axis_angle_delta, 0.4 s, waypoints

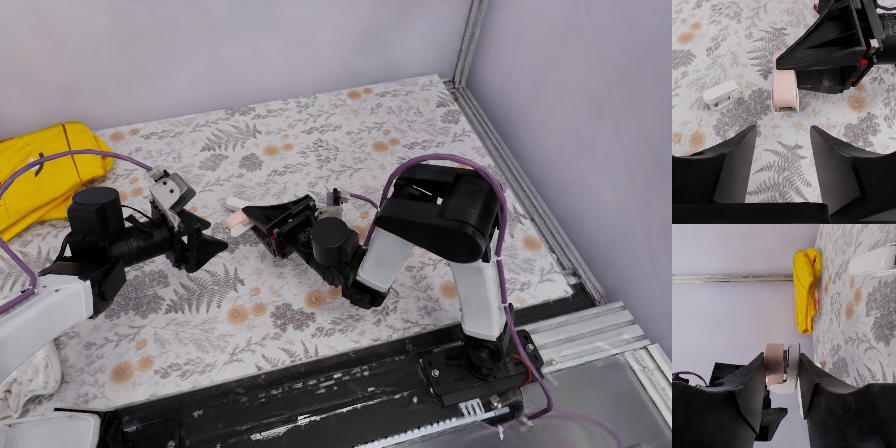R 318 24 137, 89 46 -2, -1 -1 -100, 31. L 290 99 148, 41 -85 -33, -90 -44 2, 53. Camera -194 5 795, 56 -15 -81, -25 -97 0

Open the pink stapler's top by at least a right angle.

right position: 0.0 0.0 -0.1; rotation: -0.37 -0.67 0.64 0.3; gripper: 2.4
left position: 0.8 -1.4 -0.4; rotation: 0.87 0.28 -0.40 0.4; gripper: 5.2
